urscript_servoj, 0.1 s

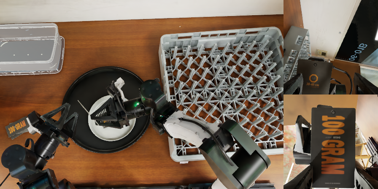R joints 40 101 48 48 -64 89, 221 134 224, -24 97 -3, -5 -4 -100, 48. L joints 29 24 13 6 57 -97, 240 211 240, 86 -51 -5, 15 15 98, 60. Camera 23 -7 900, 37 1 -93, -3 -100 -2
servoj([0.6912, 1.7694, 0.8453, 0.8327, -1.1178, 1.5507]) # right
rq_move(122) # right
servoj([0.5053, 0.4205, 0.2217, 0.1078, 1.0005, -1.7003]) # left
rq_move(90) # left

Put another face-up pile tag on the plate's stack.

servoj([0.6616, 1.8255, 0.9789, 0.6223, -0.9997, 1.0960]) # right
rq_move(133) # right
servoj([0.5579, 0.6518, 0.4300, -0.0667, 0.7692, -1.6130]) # left
rq_move(89) # left
